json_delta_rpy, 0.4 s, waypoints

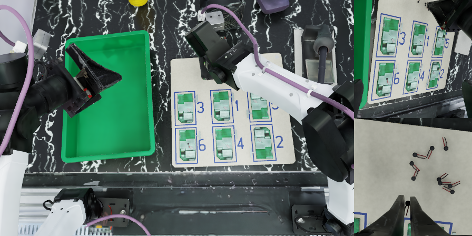R 393 -3 65, 58 12 -80, 18 -98 -2, 4. L 258 228 257, 68 -41 -61, 19 -71 68, 87. Camera 3 11 850, 29 9 -95, 4 -100 -8

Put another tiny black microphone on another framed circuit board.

{"right": {"position": {"x": -70.3, "y": 62.1, "z": 20.1}, "rotation": {"roll": 1.0, "pitch": -0.4, "yaw": -0.7}, "grip": 0.02}, "left": {"position": {"x": 0.2, "y": -0.1, "z": 0.3}, "rotation": {"roll": 0.0, "pitch": -0.1, "yaw": 0.0}}}
